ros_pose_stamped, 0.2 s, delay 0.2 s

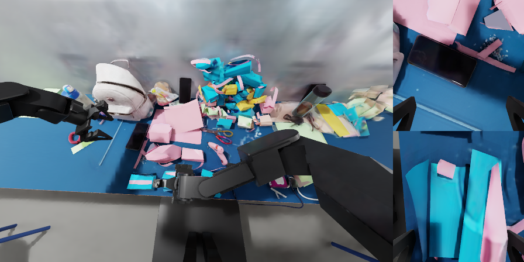R 293 92 37, 19 25 -95, 98 -3 19, 91. L 475 376 177, 12 -40 -91, -96 -29 0, 90. Base. Camera 218 26 602, 50 0 -87, 1 -100 0
right_pose: {position: {x: 0.2929, y: 0.0921, z: 0.0372}, orientation: {x: -0.700, y: -0.696, z: -0.159, w: 0.022}}
right_gripper: {position: 0.0909}
left_pose: {position: {x: 0.4747, y: 0.3760, z: 0.1765}, orientation: {x: 0.786, y: -0.581, z: 0.170, w: 0.128}}
left_gripper: {position: 0.0905}
base: {forward: 0.0000, left: 0.0000, turn_left: 0.000}

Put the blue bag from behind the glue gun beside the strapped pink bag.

right_pose: {position: {x: 0.2856, y: 0.0783, z: 0.0984}, orientation: {x: -0.703, y: -0.694, z: -0.156, w: 0.015}}
right_gripper: {position: 0.0922}
left_pose: {position: {x: 0.4747, y: 0.3759, z: 0.1764}, orientation: {x: 0.785, y: -0.581, z: 0.170, w: 0.129}}
left_gripper: {position: 0.0918}
base: {forward: 0.0000, left: 0.0000, turn_left: 0.001}
